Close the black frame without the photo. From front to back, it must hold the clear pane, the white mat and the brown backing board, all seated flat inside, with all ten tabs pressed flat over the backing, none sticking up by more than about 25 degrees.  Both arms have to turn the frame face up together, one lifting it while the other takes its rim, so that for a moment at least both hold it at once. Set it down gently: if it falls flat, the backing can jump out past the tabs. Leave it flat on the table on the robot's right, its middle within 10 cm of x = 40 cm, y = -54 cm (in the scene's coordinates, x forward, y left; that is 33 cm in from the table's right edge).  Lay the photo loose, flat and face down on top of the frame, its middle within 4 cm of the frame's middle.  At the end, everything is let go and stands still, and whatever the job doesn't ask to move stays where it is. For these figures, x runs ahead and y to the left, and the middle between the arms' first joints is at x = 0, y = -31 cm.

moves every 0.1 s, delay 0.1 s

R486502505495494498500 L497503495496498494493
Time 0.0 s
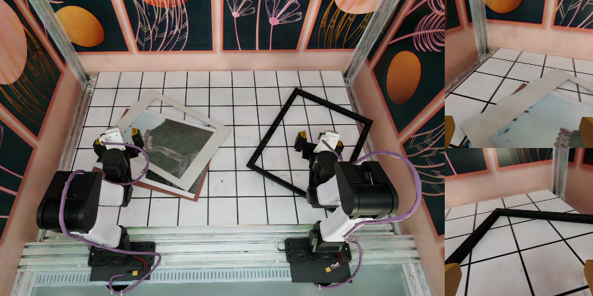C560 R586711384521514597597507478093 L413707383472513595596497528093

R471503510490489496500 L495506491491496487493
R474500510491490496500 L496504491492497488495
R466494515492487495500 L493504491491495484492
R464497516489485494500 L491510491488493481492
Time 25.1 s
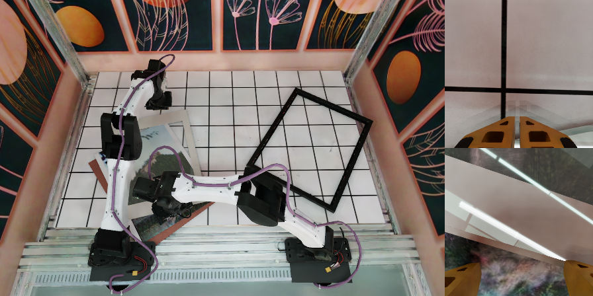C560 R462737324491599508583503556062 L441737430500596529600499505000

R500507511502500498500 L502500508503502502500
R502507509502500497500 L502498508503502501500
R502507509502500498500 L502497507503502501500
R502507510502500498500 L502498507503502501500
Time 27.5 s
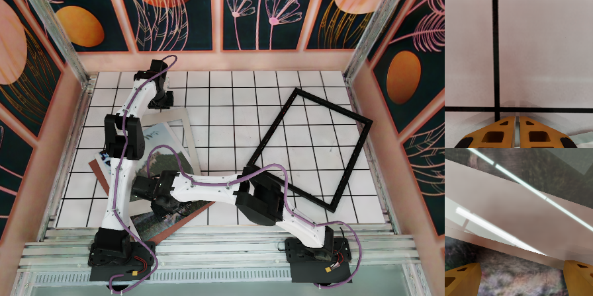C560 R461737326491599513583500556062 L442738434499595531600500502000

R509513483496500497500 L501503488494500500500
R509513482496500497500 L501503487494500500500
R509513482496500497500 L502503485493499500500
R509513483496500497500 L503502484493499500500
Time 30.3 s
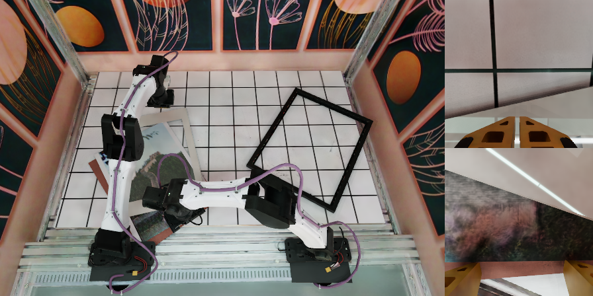C560 R474738318500600508581495558062 L444729427499596526600501500000

R513501478495497499500 L499481490499497499500
R512503479495497498500 L500481493
R512505479495497498500 L500483495
R512508479495497497500 L500489497
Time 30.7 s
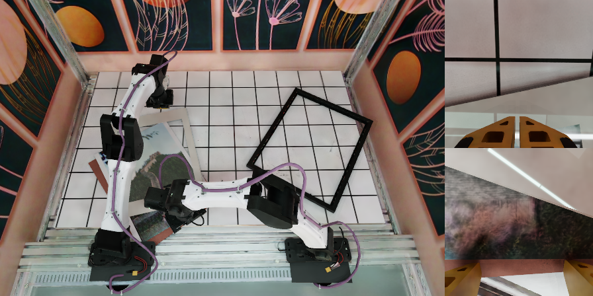C560 R474738318498600508581497558062 L444725425498597526600501503000

R512510479495497497500 L500497498
R512512479495497496500 L501504498
R512512479495497496500 L501507498
R512512479495497496500 L501506499
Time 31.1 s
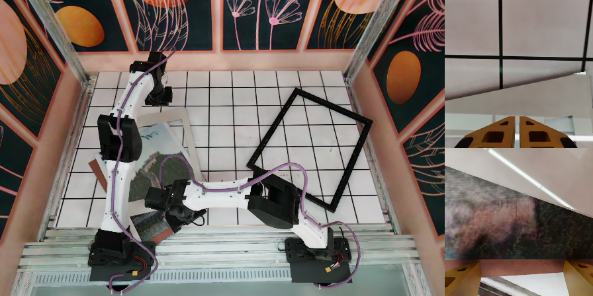C560 R474738318497600508581497558062 L444723425499596526600501503000

R512512479495497496500 L501505500
R512512479495497496500 L501503501
R512512479495497495500 L501503501
R512512479495497495500 L501503501
R512512479494497495500 L501503501
R512512479494497495500 L500503501
R512512479494497496500 L500503500
R512512479495497495500 L500503501
R512512479495497495500 L500503500
R512512479495497495500 L500503500
R512512479495497495500 L500503500
R512512479494497495500 L500503500
R512512479494497495500 L500503500
R512512479494497495500 L500503500
R512512479495497495500 L500503500
R512512479495497495500 L500503500
R512512479495497495500 L500503500
R512512479495497495500 L500503500
R512512479494497495500 L500503500
R512512479494497496500 L500503500
R512512479494497495500 L500503500
R512512479495497495500 L500502500
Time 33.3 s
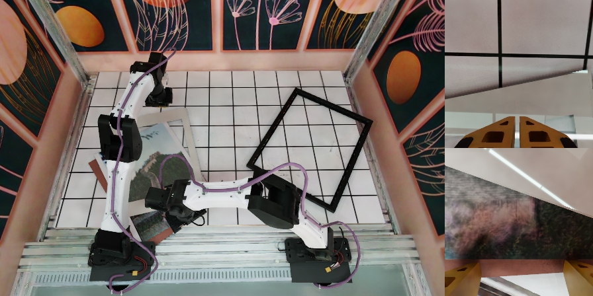C560 R474738318497600508581497558062 L444724424498597525600501503000

R512512479495497495500
R512512479495497495500
R512512479495497495500
R512512479494497496500
R511503480494497495500 L488497492
R510493482495497495500 L476496483
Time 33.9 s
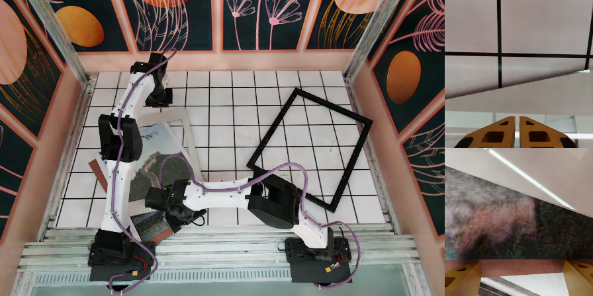C560 R474738318497600508581497558062 L444725424498597524600501503000

R509484483495497495500 L466492475
R509485484495497496500 L471473491508500499500
R506480483495497498500 L468459501514499498514
R505478481495497499500 L468459500514499498506
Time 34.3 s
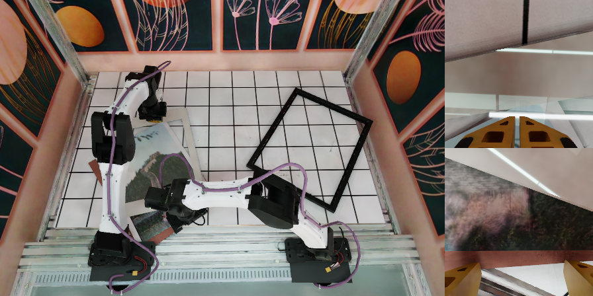C560 R476737317501600507581495559062 L436730413498599515600502504002

R504474481496498500500 L468467491511500499500
R503476480496498502500 L466472488508495498500
R504479478497498502500 L466475488508491498505
R505482476497498503500 L470476490507485497508
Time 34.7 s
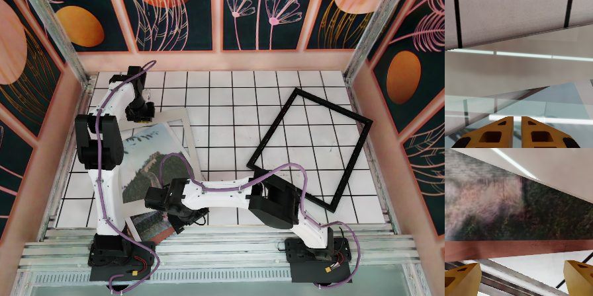C560 R477736316504600506580493559062 L426727407498599516600500509003

R506484475497498503500 L474476491506480497508
R506483478497499503500 L477476494506476496510
R501479482497500505500 L479478491505473496507
R498476485497500507500 L478479488504472495510
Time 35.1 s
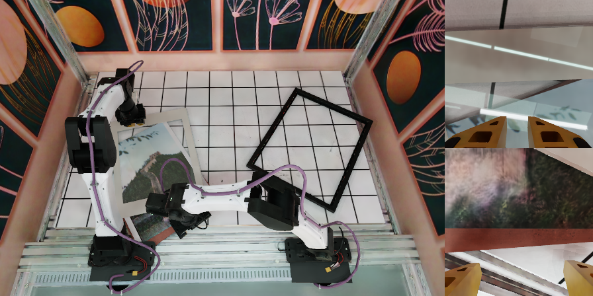C560 R479738313507600506579491561062 L420726404498599515596498526016

R498476486497500507500 L477479487503470496507
R498476486497500507500 L477479486503470496511
R496476486497500507500 L477480485502470496507
R495478488498500506500 L478481482501470496510
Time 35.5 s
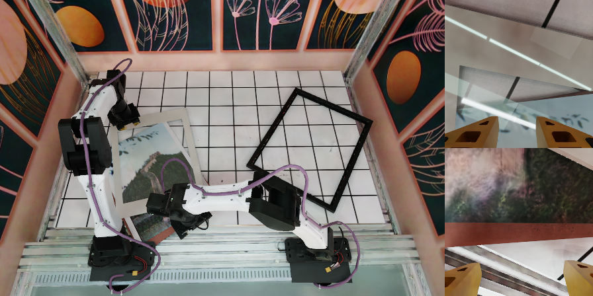C560 R480736312505600505579493561062 L414726401497599514586495550029

R496483491499500505500 L478481481500469496507
R499491495 L479482479499469496511
R501498499 L479482478499469497507
R502501500 L479482477499470497510
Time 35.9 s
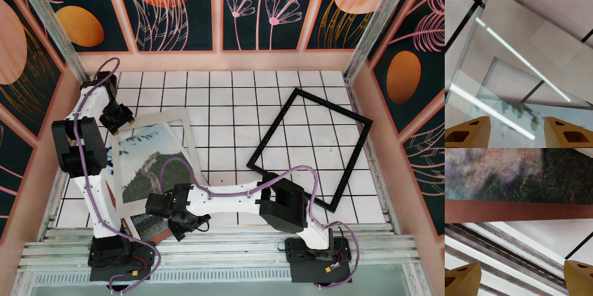C560 R478731310500600503579498561062 L408726398498599511569493572041

R502502501 L479482476498470497507
L479482476498469497511
L479482476498469497507
L480482475498469498510
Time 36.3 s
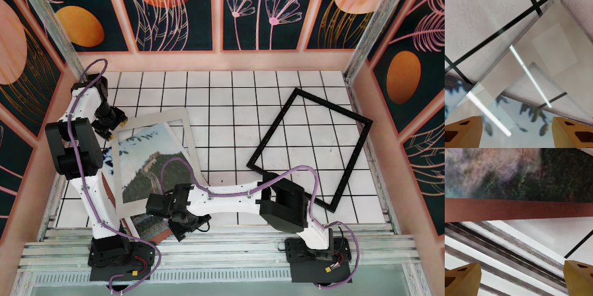C560 R479731310501600503579497561062 L402725394498600507547494588054

L480482475498470498507
L481482474498470498511
L481483474498470498507
L482483475497471498510
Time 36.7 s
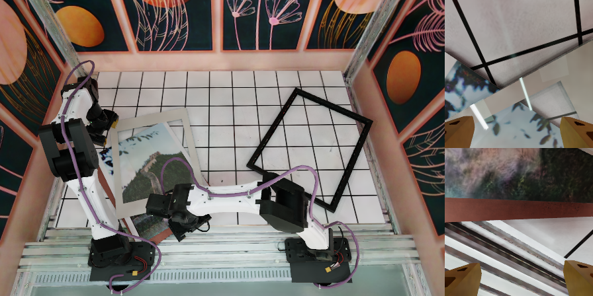C560 R479732310501600503579497561062 L397725390499600504522496597066

L484483476497474499507
L487483478498477499500
L492483483499484500500
L493483484499486500507
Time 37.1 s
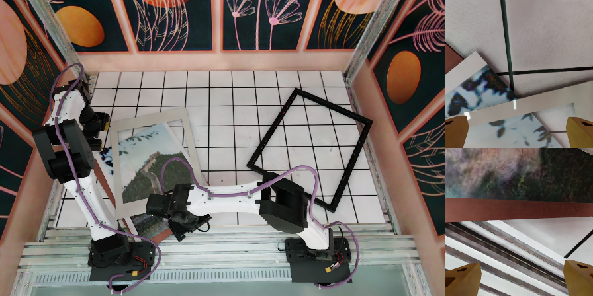C560 R479732310501600503579497561062 L393725386500600501502499600073

L493483484499486500507
L491483483499485500500
L489483483499485500500
L490483483499486500500
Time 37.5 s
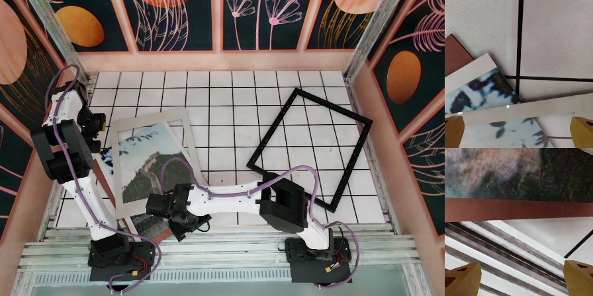C560 R479732310501600503579497561062 L391725385501600500492500600079

L493483485500489500500
L496483487500492500500
L497483489500495501500
L498483489500496501500
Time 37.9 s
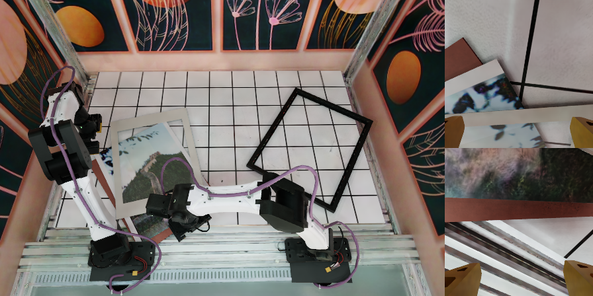C560 R479732310501600503579497561062 L390725384501600499486501599079

L498483489501496501500
L497483489501496501500
L498485490501497501500
L498490492
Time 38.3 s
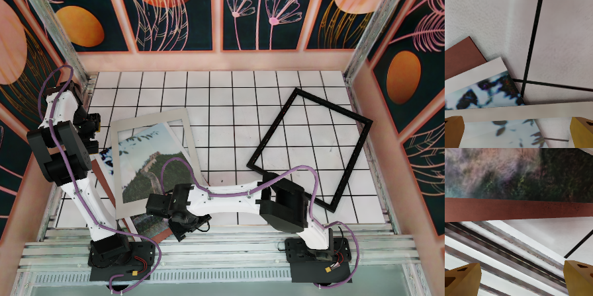C560 R479732310501600503579497561062 L389721383501600501483499599079

L500499494
L500504496
L500504498
L499502500
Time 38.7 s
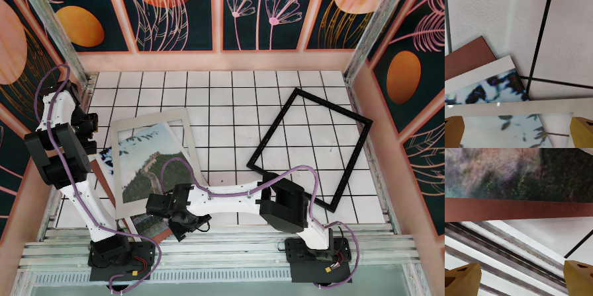C560 R479732310501600503579497561062 L389720381501600500482500598079

L499501501
L499501501
L499501501
L499501501
L499501501
L499501501
L499501501
L499501501
L499501501
L499501501
L499501501
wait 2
R498507501
R496515502499501501500
R495519502
R494522502
R493520501
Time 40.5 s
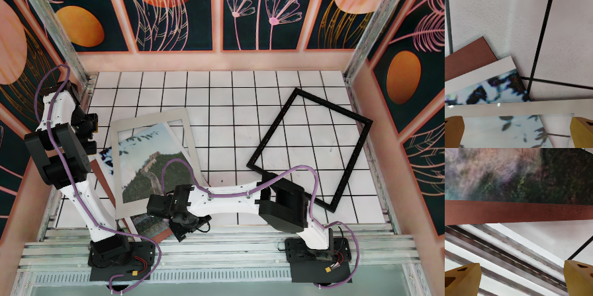C560 R478733310500600504579498561062 L389720381501600500482500598079

R495521501
R497521501
R498521501
R497518503
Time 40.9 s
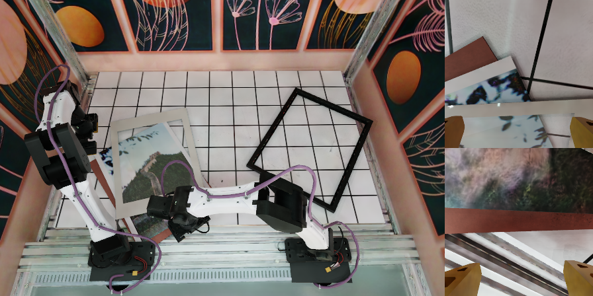C560 R477736310498600504579499561062 L389720381501600500482500598079

R496517505
R496515506500500499500
R494513508
R492511509
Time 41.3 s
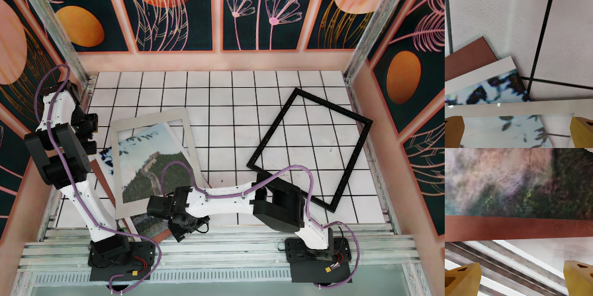C560 R477737310499600504579499561062 L389720381501600500482500598079

R491511510
R489509511501501501500
R486506511
R485505511
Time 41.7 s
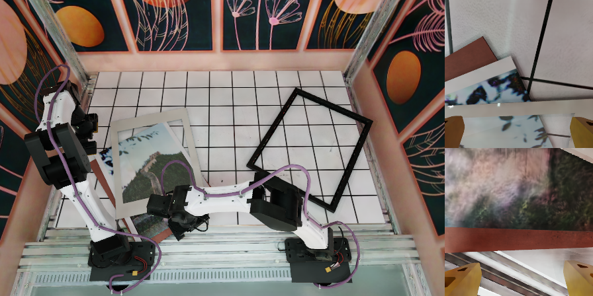C560 R477738312500600504580498560062 L389720381501600500482500598079

R483505512
R485506512501501501500
R488507512
R489507511501501499500
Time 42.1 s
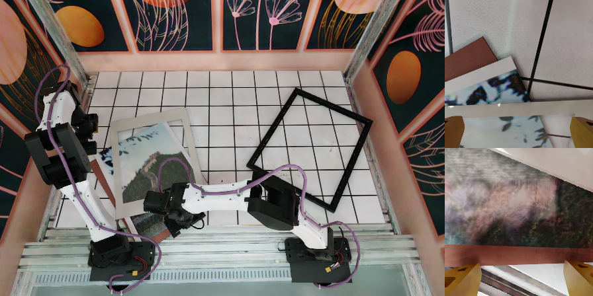C560 R473738314497600505580499560062 L389720381501600500482501598079

R489507511
R490507511500502499500
R494507510499502498500
R494508511499502497500
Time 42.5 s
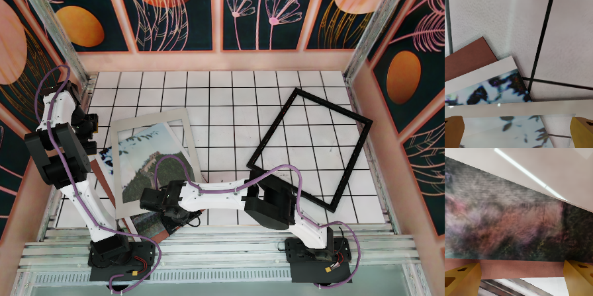C560 R470738316495600506581500559062 L389720381501600500482501598079

R493509511499502497500
R493509510499502497500
R495509509499501497500
R495510509499501496500
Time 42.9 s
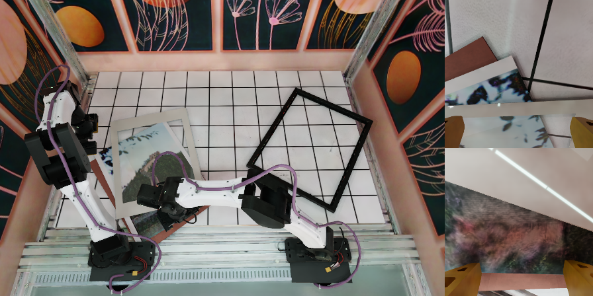C560 R467737319494600506582501558062 L389720381501600500482500598079

R495510509499501496500
R495510510499502496500
R496510510499502496500
R496510510499502496500
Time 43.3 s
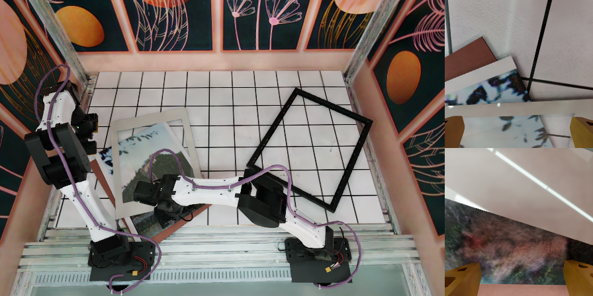C560 R464737321495600506582501557062 L389720381501600500482500598079

R496510510499502496500
R497510510499501496500
R497510510499501496500
R497510510499502496500
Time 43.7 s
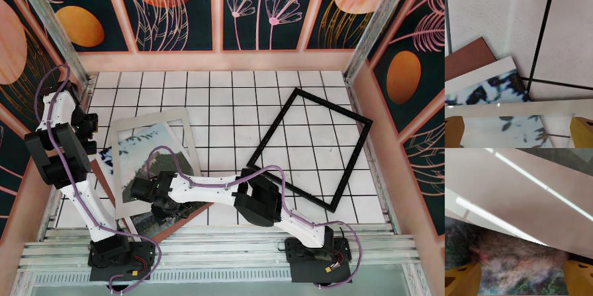C560 R462737323495600506583501556062 L389720381501600500482500598079

R497510510499502496500
R499510507499501496500
R502510505499501496500
R507507500499500496500
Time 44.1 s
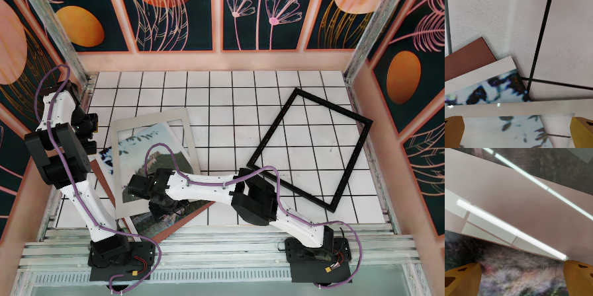C560 R460737324495600506584501555062 L389720381501600500482500598079

R509504495499500497500
R513500492499500497500
R516496489499500497500
R517485494498500497500
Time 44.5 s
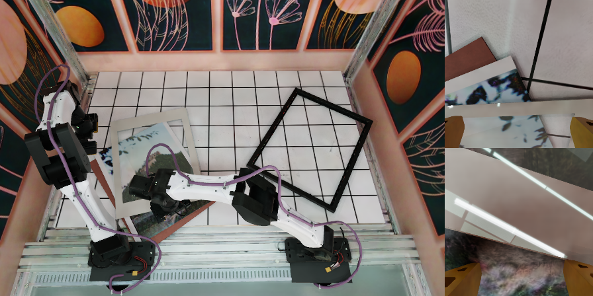C560 R463737324498600506584499555062 L389720381501600500482500598079

R516473498
R517461502497500498500
R519450504497500499500
R515458504497500500500
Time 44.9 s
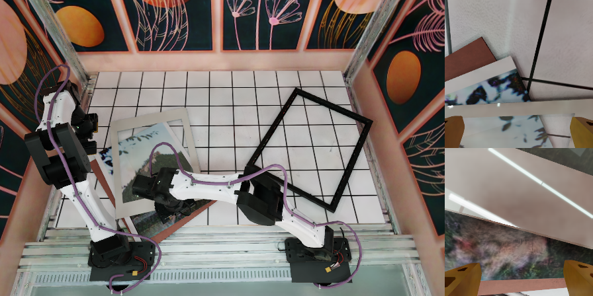C560 R468732323501600505583496555062 L389720381501600500482500598079

R508469504
R504480501
R501486498497499501500
R499487498497499502500
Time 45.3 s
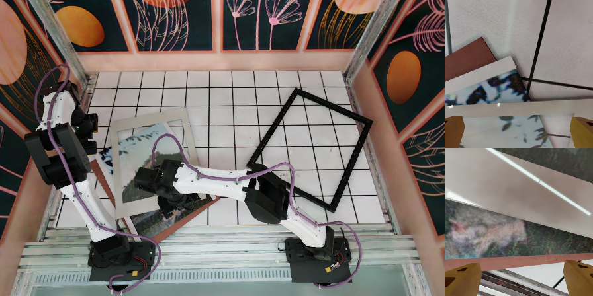C560 R470727325502600505584496555062 L389720381501600500482500598079

R498487499498499502500
R498489499
R499491500
R500494500
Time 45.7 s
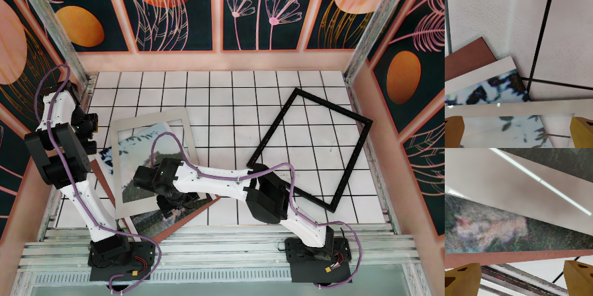C560 R470725324501600504583497555062 L389720381501600500482500598079

R500496500
R500497500
hold
hold
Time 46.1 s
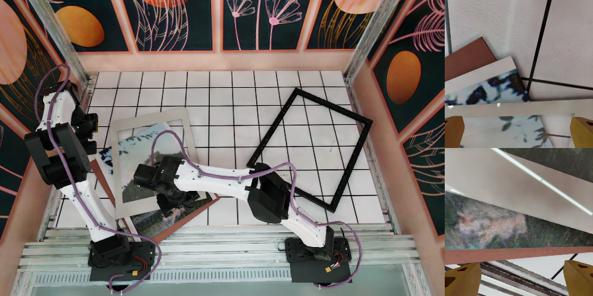C560 R470724324500600503583498555062 L389720381501600500482500598079

hold
hold
hold
hold
R500502500
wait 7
R513498505 L506501505500505500494
R526494511 L512501511501510501494
R537489517 L517502516502514502500
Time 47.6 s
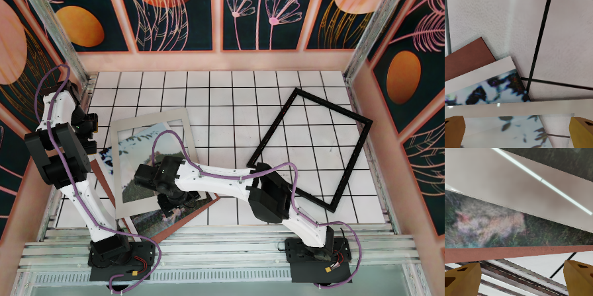C560 R474724324503600502583496556062 L389720382500600500483500599074

R524486517501501503500 L516501514501513502500
R520488520501502504500 L518501515502515502492
R521494521501502503500 L517501516502516502492
R531498524500503501500 L520502518502518503500
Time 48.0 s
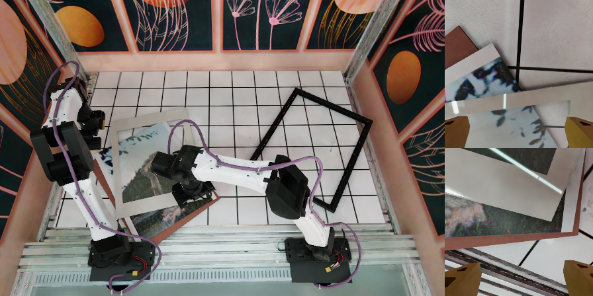C560 R484720330502600502585498553062 L394721386499600502495498600067

R522498519501503502500 L516502515502515502500
R518497522501505503500 L517502515502515502493
R517500525501508503500 L516501515502516503493
R523503531501510502500 L519501519503518503500
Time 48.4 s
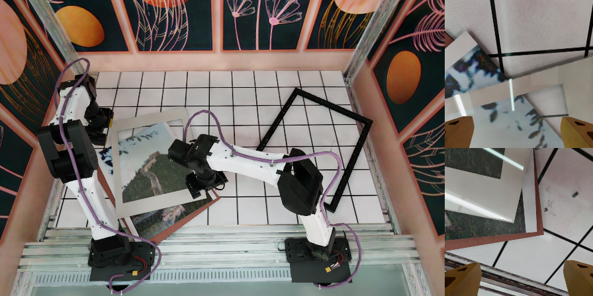C560 R492719337501600501588498547062 L398721390498600504509496600061

R519503526501509501500 L517501515502516503500
R518502527501510501500 L517501515502516503492
R518502527501510502500 L517501516502516503492
R523503531501512502500 L519501519503518503495
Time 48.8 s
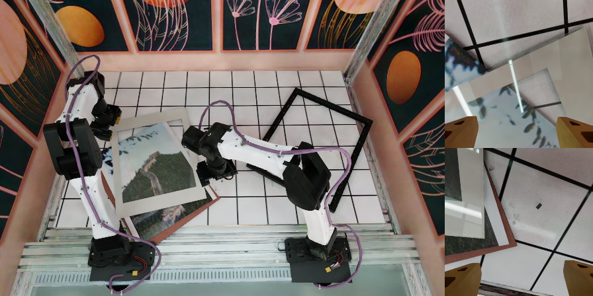C560 R500719346502600501593498536062 L403722394496600506523495597054

R520502526501510501500 L517501515502515502500
R519502527501510501494 L517502515502516503492
R519502527501511501495 L517501516502516503493
R523503532501513501500 L520502519503518504500
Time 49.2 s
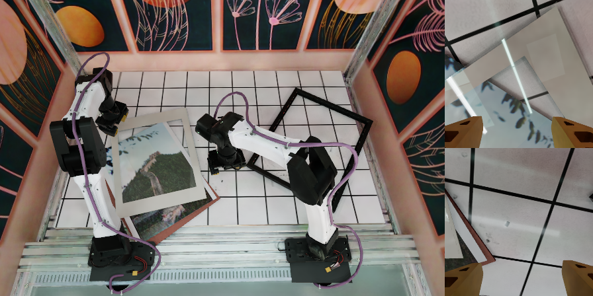C560 R508720355502600500597498524057 L407722399495600508536494593047

R519503527501511501500 L518501515502515503500
R519504528501511501500 L518501514502516503492
R518504529501511501500 L518501516502516503492
R522505534501513501500 L520502519503518504500
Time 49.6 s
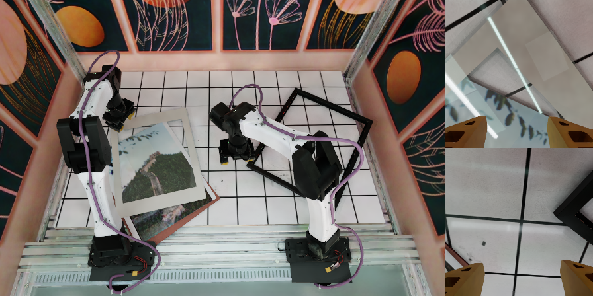C560 R516720363502600500599498512057 L412722403495599511548493587039

R517505530501511501500 L518502515502515503500
R516506531501511501500 L518502515502516503493
R516509532500512500500 L518501516503516503493
R520512537499514499500 L520501519503518504500
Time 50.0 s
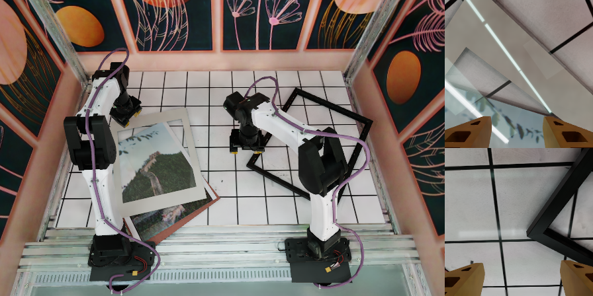C560 R524718372500600502600500500057 L417723408494599513560493580033

R518514530498512499500 L518501515502515503500
R520516527497512498500 L519502516502516503492
R521515526496513498500 L519502515502517504492
R524514533497515498500 L521502517502518504495
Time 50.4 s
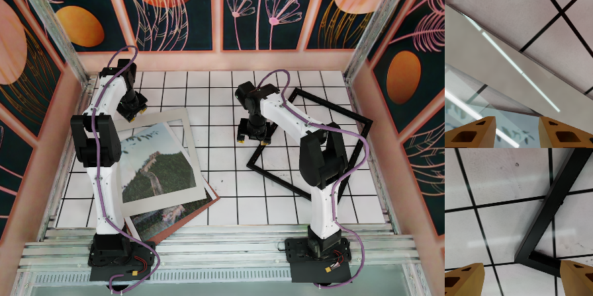C560 R530719382499600503599501488057 L421723413494598517570492571026

R522515525496513498500 L519502513502516503500
R523516523495513498495 L520502512501516503492
R523516523494513498495 L520502513501517504493
R525516529494515498500 L522502517502518504500
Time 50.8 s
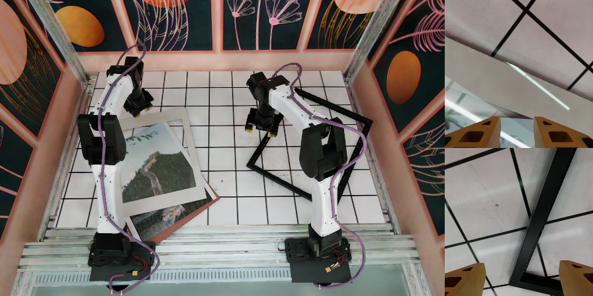C560 R538719392499600504597502475052 L426723418494598521579492561019

R522517522494513498500 L519503510501515504500
R524518520494513498500 L520504509500516504492
R524518520493513498500 L520503510500516504492
R526518527494515499500 L522503514501518505495
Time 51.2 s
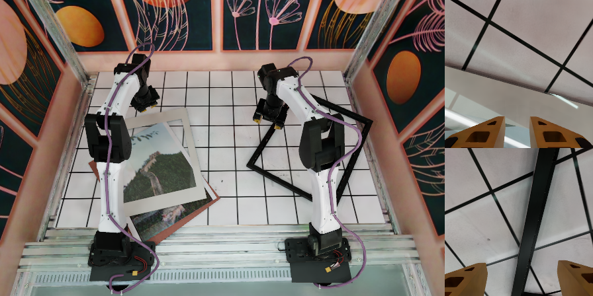C560 R545719401500600504593502463052 L431723424494596526587492549012

R523519520493513499500 L519504507499515504500
R519533511492511498490 L521505507498517505495
R514545506492509498490 L524505510499520506500
R509546505493508499494 L522506509499519506500
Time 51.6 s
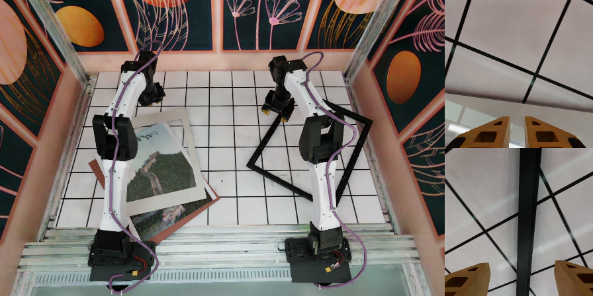C560 R552722408500600503588501453043 L436723430494595530593494536004

R505539505494506499500 L523514505498518506496
R504530504496505499500 L521520503497517505500
R502524503497503499500 L515517501497513504500
R500522503497502499500 L510520499497509503500
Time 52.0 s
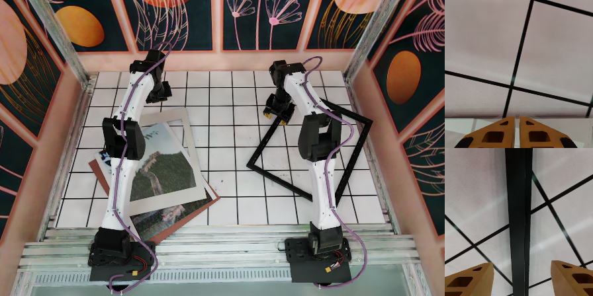C560 R554726408501600501586500450042 L441727434495595532597498522000

R500522503497502500500 L507519496497506502500
R500521502497502500500 L506520495497505502500
R500518503498502500500 L507517498500504501500
R500511503 L508506503503504501500
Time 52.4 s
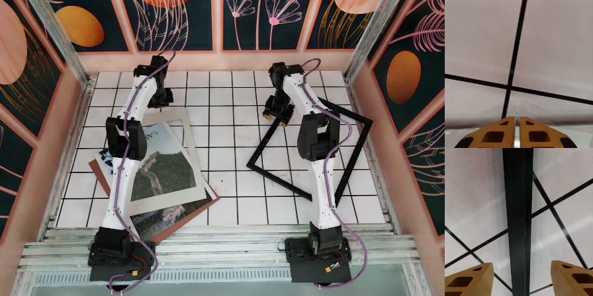C560 R554731408501600498586498449042 L441735431494597525598501520000

R500504502 L508499506504503500500
L509492507505503500500
L508493505504503500500
L508495504504503500500
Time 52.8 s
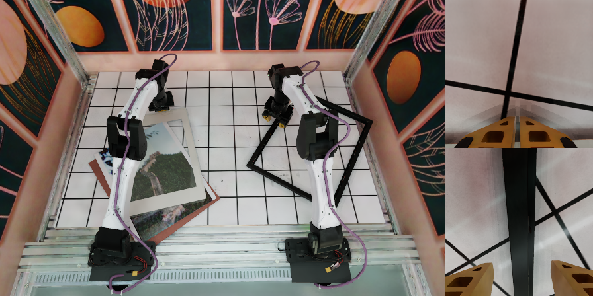C560 R554732409501600499585499448042 L441738431494597526598501519000

L508498503503503500500
L508499502502503500500
L508501501501503500500
L508501500501503500500
